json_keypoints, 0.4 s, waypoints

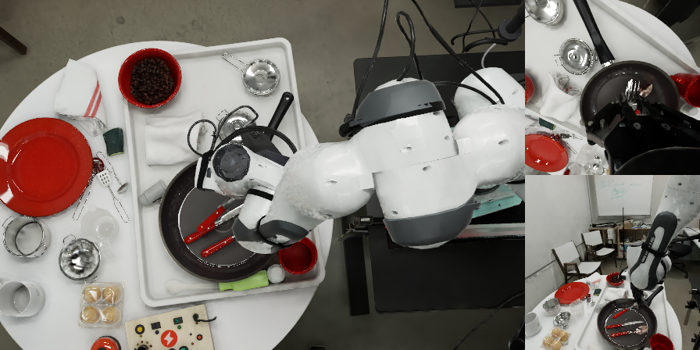R 465 -28 121, -4 -5 -100, -56 83 -2, 24. Camera 444 244 1497, -2 -22 -98, -100 8 0
{"arm": {"points": [470.3, -21.8, 240.3, 477.7, -46.1, 121.0, 453.2, -9.9, 120.1]}}

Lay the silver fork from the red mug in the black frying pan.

{"arm": {"points": [491.6, -43.8, 178.5, 501.1, -50.2, 58.6, 492.0, -32.2, 58.6]}}
